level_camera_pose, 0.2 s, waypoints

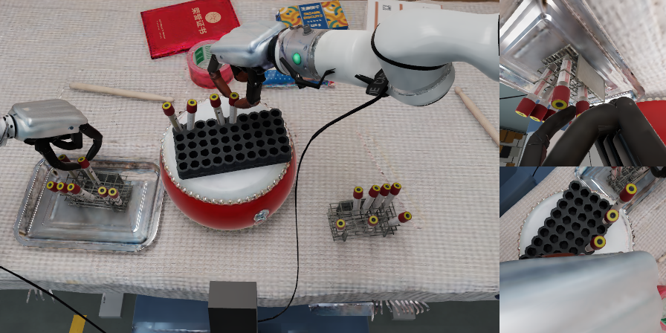R -33 512 427, -34 90 -27, -69 -4 73, 14, tips -12 96 117, -30 111 147, -27 73 82, -42 76 72, -57 80 60. L -305 647 397, 40 82 -41, 66 6 75, 14, tips 6 100 117, 28 115 144, 27 80 87, 42 86 73, 58 86 61. Camera 722, -1 86 51, 100 2 0
R492628357466590473431496573014t500500500i500500500m500500500r500500500l500500500 L424662349540582459566506575014t500500500i500500500m500500500r500500500l500500500

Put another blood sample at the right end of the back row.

R492627357465590473432496573036t498498505i500507503 L424658349536586464566503575000
